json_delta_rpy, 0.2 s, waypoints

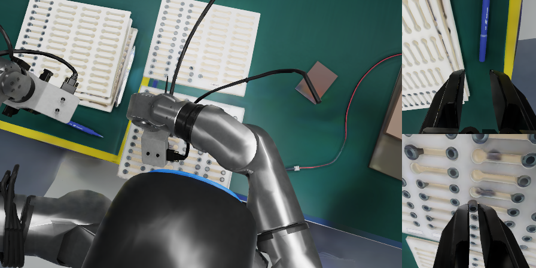R 206 87 19, 7 -26 -96, -7 96 -26, 8. L 165 338 107, 0 10 -100, -99 11 1, 24. Camera 100 5 688, 16 5 -99, 28 -96 0

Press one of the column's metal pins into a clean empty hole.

{"right": {"position": {"x": 1.5, "y": 0.1, "z": 0.9}, "rotation": {"roll": -0.1, "pitch": -0.3, "yaw": 0.0}, "grip": 0.00}, "left": {"position": {"x": -0.1, "y": 0.0, "z": -0.1}, "rotation": {"roll": -0.1, "pitch": 0.0, "yaw": 0.0}}}
